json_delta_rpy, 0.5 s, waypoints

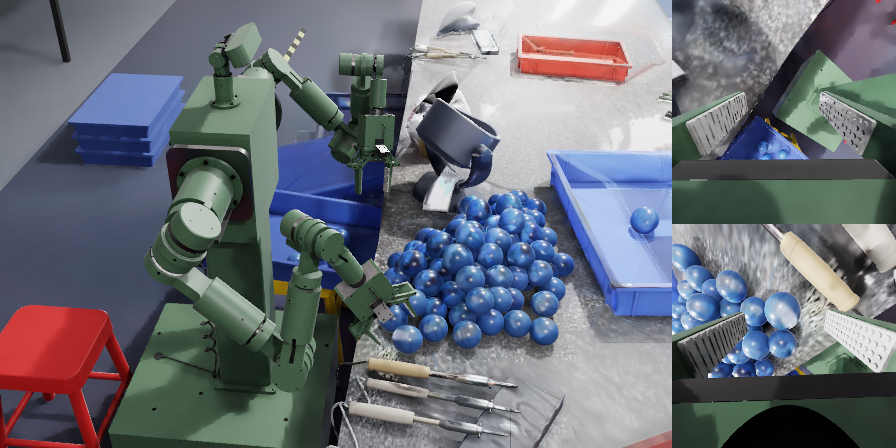R 417 -341 90, 37 36 -86, -74 -44 -50, 85. L 334 208 80, -1 -35 -94, -81 -54 21, 84. Camera 410 -1499 1141, -9 82 -56, 99 10 0

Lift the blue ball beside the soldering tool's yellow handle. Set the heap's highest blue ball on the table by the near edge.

{"right": {"position": {"x": 5.8, "y": 5.1, "z": 0.0}, "rotation": {"roll": 9.0, "pitch": 15.1, "yaw": -23.4}}, "left": {"position": {"x": 127.3, "y": -119.3, "z": 70.5}, "rotation": {"roll": -15.3, "pitch": -10.4, "yaw": 1.9}, "grip": 1.00}}
